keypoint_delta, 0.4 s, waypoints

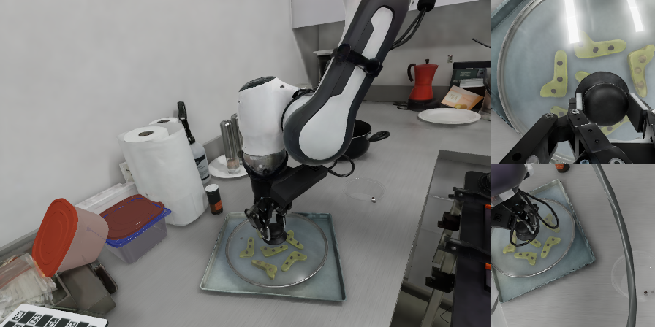R 12 416 456, 1 100 -2, -76 -1 -65, 47. Camera 488, -6 45 89, 99 13 0

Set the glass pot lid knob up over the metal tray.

R495493501468500476529501530
